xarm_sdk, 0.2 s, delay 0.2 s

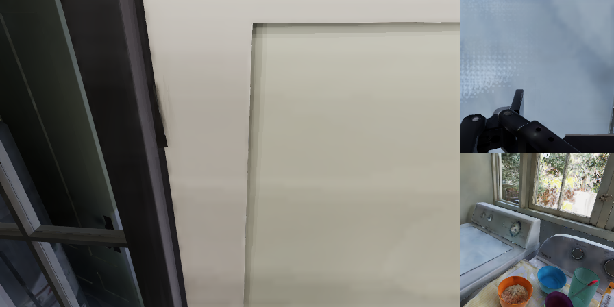R 211 298 29, 50 6 -86, -86 -9 -51, 88. Camera -187 -1413 1011, -18 86 -48, 98 21 0
arm.set_servo_cartesian([211.5, 298.5, 29.2, -149.5, 0.3, -84.2])
arm.set_gripper_position(850)

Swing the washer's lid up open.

arm.set_servo_cartesian([215.3, 304.4, 14.0, -149.8, 0.2, -84.2])
arm.set_gripper_position(849)
